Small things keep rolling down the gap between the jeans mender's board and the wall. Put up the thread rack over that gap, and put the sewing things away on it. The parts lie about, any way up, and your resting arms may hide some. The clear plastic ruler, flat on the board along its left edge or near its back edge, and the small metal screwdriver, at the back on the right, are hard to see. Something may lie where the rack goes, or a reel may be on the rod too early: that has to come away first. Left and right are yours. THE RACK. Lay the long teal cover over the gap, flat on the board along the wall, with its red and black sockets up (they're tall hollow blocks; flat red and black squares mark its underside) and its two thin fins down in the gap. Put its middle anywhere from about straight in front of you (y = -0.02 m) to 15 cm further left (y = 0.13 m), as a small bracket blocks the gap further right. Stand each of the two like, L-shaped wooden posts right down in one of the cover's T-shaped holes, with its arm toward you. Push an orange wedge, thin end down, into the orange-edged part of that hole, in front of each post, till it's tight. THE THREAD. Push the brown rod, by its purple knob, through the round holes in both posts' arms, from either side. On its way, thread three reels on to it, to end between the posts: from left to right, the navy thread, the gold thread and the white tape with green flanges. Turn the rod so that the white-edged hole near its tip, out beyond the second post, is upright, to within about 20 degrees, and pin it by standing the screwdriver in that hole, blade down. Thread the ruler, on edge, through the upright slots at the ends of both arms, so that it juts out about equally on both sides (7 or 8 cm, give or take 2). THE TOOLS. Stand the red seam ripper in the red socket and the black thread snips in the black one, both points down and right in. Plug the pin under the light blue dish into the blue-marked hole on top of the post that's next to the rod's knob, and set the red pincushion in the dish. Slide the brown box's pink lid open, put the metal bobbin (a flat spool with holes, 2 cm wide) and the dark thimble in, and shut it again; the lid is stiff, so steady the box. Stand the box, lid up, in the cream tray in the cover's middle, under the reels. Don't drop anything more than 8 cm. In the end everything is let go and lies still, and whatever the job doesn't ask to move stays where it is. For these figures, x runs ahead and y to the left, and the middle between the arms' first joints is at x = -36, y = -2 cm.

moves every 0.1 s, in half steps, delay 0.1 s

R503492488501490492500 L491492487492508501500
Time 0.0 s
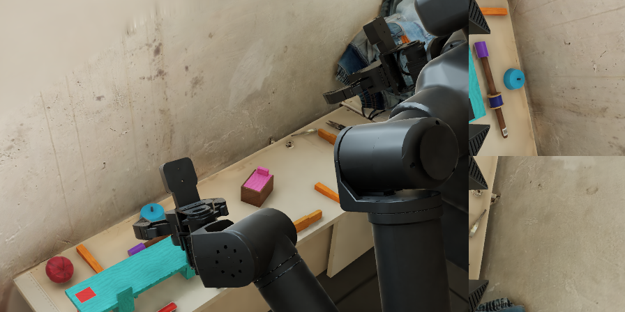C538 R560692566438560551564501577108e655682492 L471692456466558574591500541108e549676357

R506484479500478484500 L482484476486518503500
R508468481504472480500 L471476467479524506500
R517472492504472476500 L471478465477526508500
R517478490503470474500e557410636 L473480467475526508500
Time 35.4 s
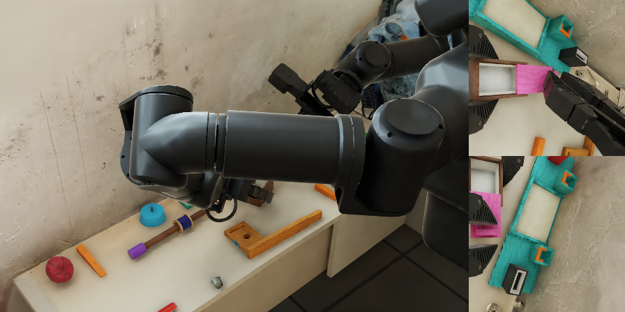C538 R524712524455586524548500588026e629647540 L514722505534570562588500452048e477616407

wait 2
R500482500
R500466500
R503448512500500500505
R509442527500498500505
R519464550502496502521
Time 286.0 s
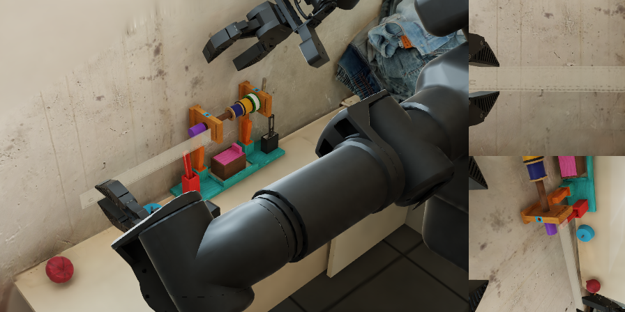C538 R490650520426567506447447434108e619615547 L440680459432498573498600501033e492615354

L504500504500500500490
L504500504
L507500507502500498504
L511500511
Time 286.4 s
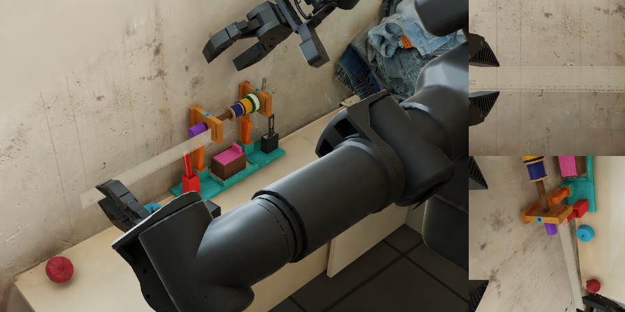C538 R490650520426567506447447434108e619615547 L441681459432499573499600501033e492616354

L515498514500500500490
L513496513
L509498511502502500504
L509498511
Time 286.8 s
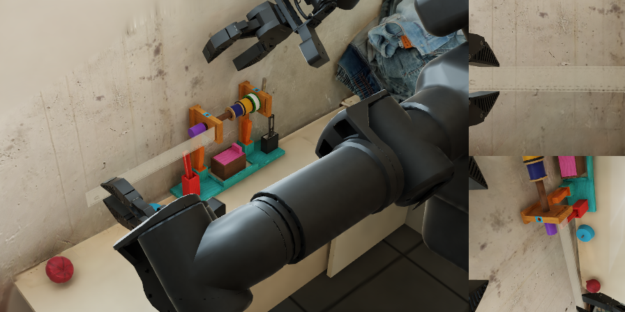C538 R490650520426567506447447434108e619615547 L443681461432499573499600501033e491617355

L511498511500500500490
L509498509
L507500507502502498504
L507502507
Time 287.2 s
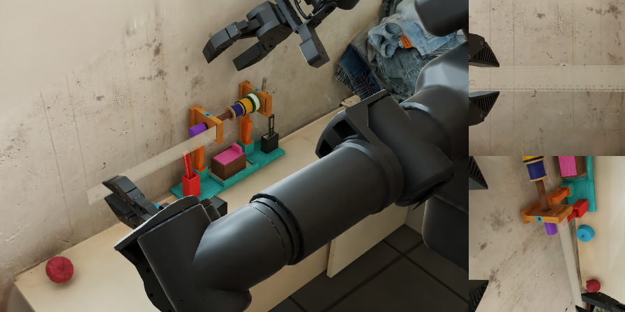C538 R490650520426567506447447434108e619615547 L443680462431498572498600500033e491617355

L506500505
hold
hold
L508500505
L513500509
